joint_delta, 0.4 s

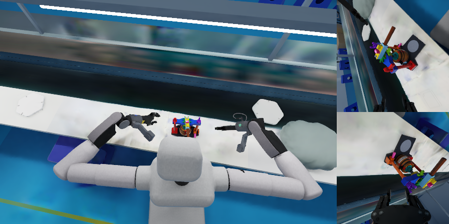R joints 85 98 -91 -119 -67 -58 -5, 339 -251 243, 29 57 -77, -31 82 49, 34. L joints -75 86 79 -126 -4 -13 -43, 376 144 289, 38 -62 -68, -50 48 -72, 41. Camera -113 34 1297, 47 3 -88, 2 -100 -2

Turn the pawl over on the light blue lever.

R501500500499500500501498 L467242420525570589241499
